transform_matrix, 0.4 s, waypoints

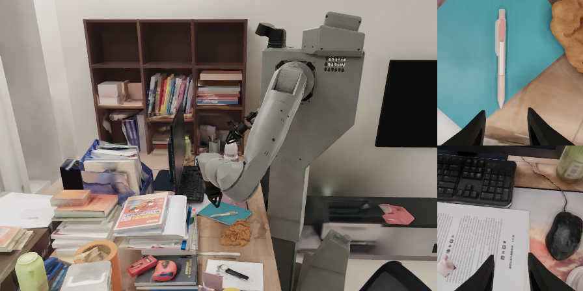R 457 -375 179, 63 37 -68, 51 -86 0, 32. L 293 206 87, -18 -14 -97, -61 79 0, 39. Camera -221 1412 849, 36 -87 -34, -92 -38 0
right matrix: 0.586 0.506 0.634 0.457 0.342 -0.863 0.372 -0.375 0.735 -0.001 -0.678 0.179; gripper: 0.032
left matrix: -0.774 -0.607 -0.181 0.293 -0.591 0.795 -0.138 0.206 0.228 0.000 -0.974 0.087; gripper: 0.039

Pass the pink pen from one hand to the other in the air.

right matrix: 0.586 0.507 0.633 0.457 0.343 -0.862 0.373 -0.375 0.734 -0.002 -0.679 0.179; gripper: 0.033
left matrix: -0.790 -0.589 -0.172 0.295 -0.571 0.808 -0.142 0.201 0.223 -0.014 -0.975 0.083; gripper: 0.038
